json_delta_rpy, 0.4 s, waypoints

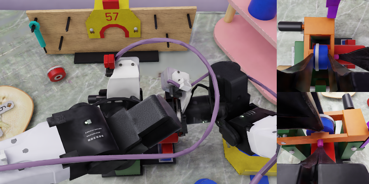R 251 -22 152, -3 98 -19, 100 1 -7, 0. L 250 25 188, 78 2 -63, 4 -100 2, 28. Camera 5 -10 706, 51 1 -86, 1 -100 -1

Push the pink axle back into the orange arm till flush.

{"right": {"position": {"x": 0.2, "y": 11.7, "z": 11.0}, "rotation": {"roll": 1.4, "pitch": -2.7, "yaw": 1.5}}, "left": {"position": {"x": -0.1, "y": -0.1, "z": 0.1}, "grip": 0.18}}
